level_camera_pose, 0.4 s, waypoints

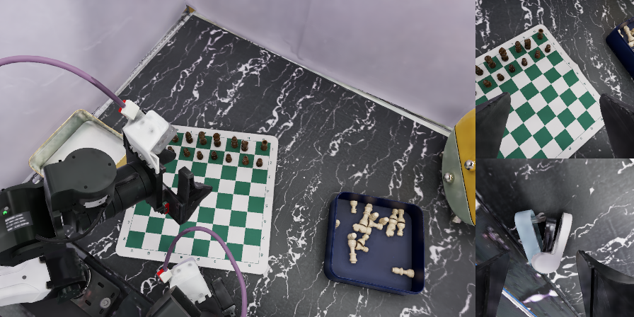R -59 729 -34, -14 95 29, 88 -2 48, 71. L -89 526 208, 69 40 61, 71 -18 -69, 93. Camera 768, -1 92 40, 100 1 0
R485682241486595529588498548071 L478631302569540561571482431093

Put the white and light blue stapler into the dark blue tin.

R485686241485595529588499547070
